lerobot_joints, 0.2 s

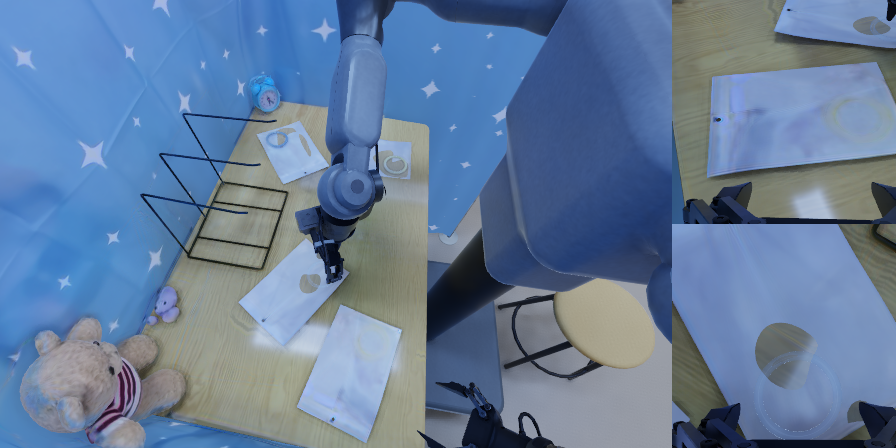R joints 21 73 -89 102 142 -18 55, 369 38 49, 15 9 -98, 50 -87 0, 88. L joints 148 -69 -59 -129 -16 1 22, 117 300 103, 65 -26 -71, -37 -93 0, 89. Camera 289 319 764, 8 -49 -87, -99 -16 0
{"right_j1.pos": 21.0, "right_j2.pos": 72.8, "right_j3.pos": -88.9, "right_j4.pos": 101.8, "right_j5.pos": 142.0, "right_j6.pos": -18.3, "right_j7.pos": 55.4, "right_grip.pos": 99, "left_j1.pos": 147.9, "left_j2.pos": -69.3, "left_j3.pos": -59.1, "left_j4.pos": -129.1, "left_j5.pos": -16.1, "left_j6.pos": 0.6, "left_j7.pos": 21.9, "left_grip.pos": 100}

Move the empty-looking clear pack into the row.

{"right_j1.pos": 18.0, "right_j2.pos": 74.7, "right_j3.pos": -90.3, "right_j4.pos": 97.4, "right_j5.pos": 139.4, "right_j6.pos": -18.3, "right_j7.pos": 53.1, "right_grip.pos": 99, "left_j1.pos": 147.9, "left_j2.pos": -69.3, "left_j3.pos": -59.1, "left_j4.pos": -129.1, "left_j5.pos": -16.1, "left_j6.pos": 0.6, "left_j7.pos": 21.9, "left_grip.pos": 100}
